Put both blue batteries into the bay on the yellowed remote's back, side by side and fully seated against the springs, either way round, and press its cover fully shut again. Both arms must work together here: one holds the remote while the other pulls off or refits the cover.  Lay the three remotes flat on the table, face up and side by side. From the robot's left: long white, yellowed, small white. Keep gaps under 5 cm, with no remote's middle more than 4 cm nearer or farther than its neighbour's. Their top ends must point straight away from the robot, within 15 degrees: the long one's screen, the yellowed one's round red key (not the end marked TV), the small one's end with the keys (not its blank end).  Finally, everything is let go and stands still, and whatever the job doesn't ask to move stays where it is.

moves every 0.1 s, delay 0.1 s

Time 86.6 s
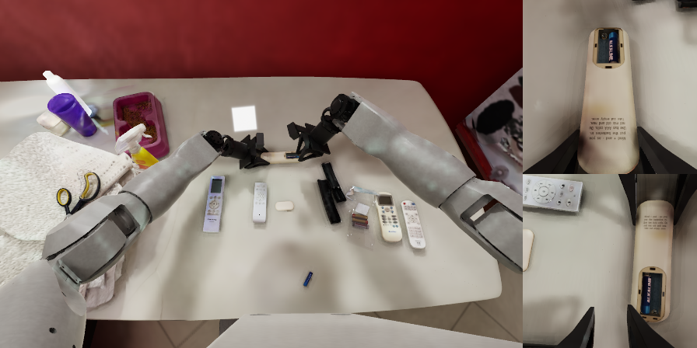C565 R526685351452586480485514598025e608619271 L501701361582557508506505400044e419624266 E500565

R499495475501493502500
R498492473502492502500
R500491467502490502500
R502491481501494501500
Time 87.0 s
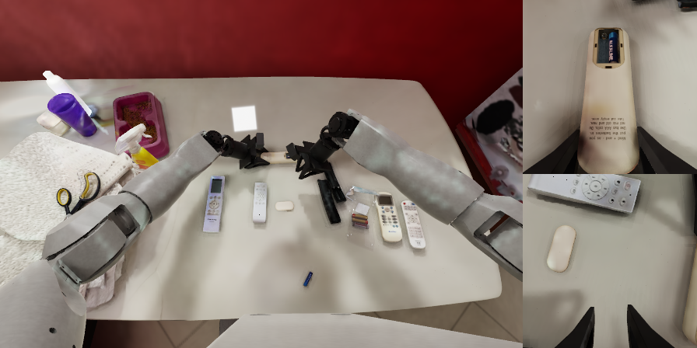C565 R525687337454585475474514596025e613620265 L501701361582557508506505400044e419624266 E500565

R503494479501494501500
R500494473502492502500
R499493464502490502500
R501495477501494501500
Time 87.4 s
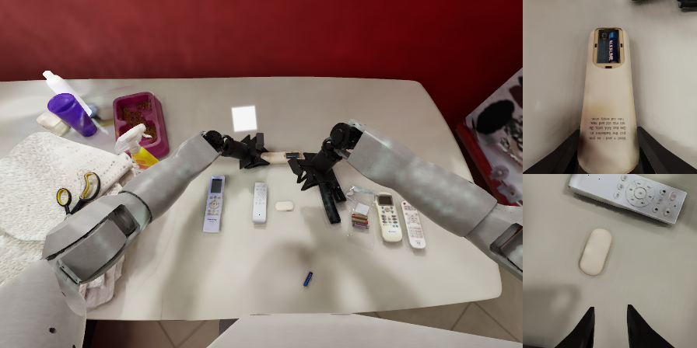C565 R526687326456585472464512593025e619620260 L501701361582557508506505400044e419624266 E500565

R501494479501494501500
R500493475502492502500
R499492468503490502500e512499484
R501495478501493501500e508500488
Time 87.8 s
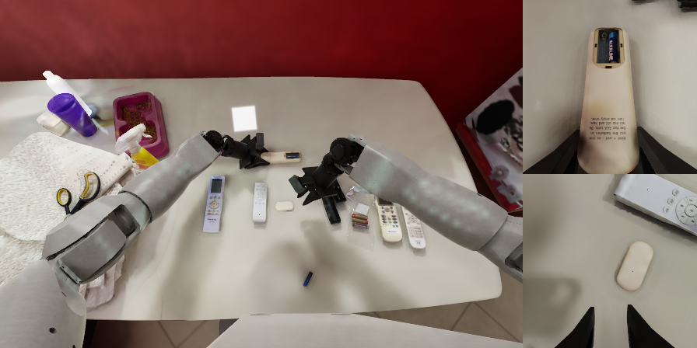C565 R526687315458586469455509589025e623620255 L501701361582557508506505400044e419624266 E500565

R500496476500494502500
R499494473502492502500
R500493467502490502500
R501494479501494501500
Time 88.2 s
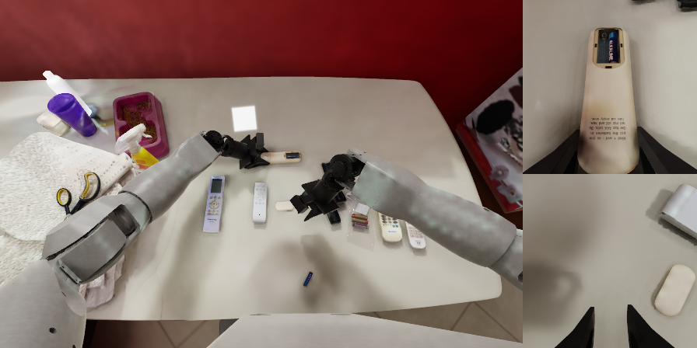C565 R527688303461585466445508583025e627620250 L501701361582557508506505400044e419624266 E500565

R501495478501494501500
R500494474502492501500
R500493467502490502500
R500494478501494501500
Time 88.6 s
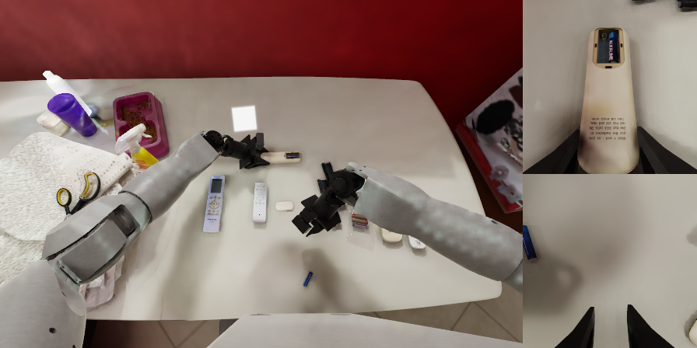C565 R527688293463586464438506578025e630619247 L501701361582557508506505400044e419624266 E500565

R501495478501494501500
R500494474502492502500
R500494469502490502500
R501495478501493501500
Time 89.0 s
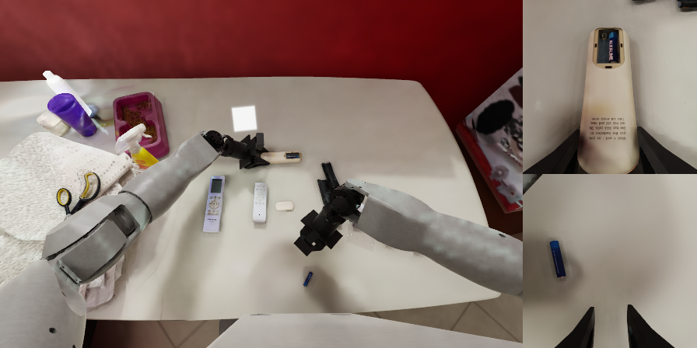C565 R527689279467586461429504570025e634618242 L501701361582557508506505400044e419624266 E500565

R500495478501494501500
R500494476502492501500
R500494473502492502500
R500496477501494502500
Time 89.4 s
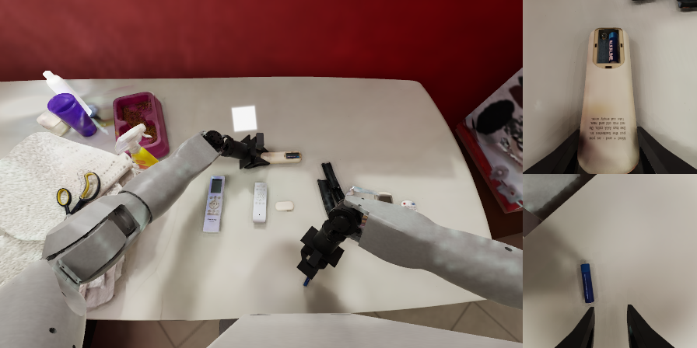C565 R528689268470586459422502562025e636617239 L501701361582557508506505400044e419624266 E500565

R499500484501495501500
R498502491502496500500
R497501494501497501500
R496499495501498502500
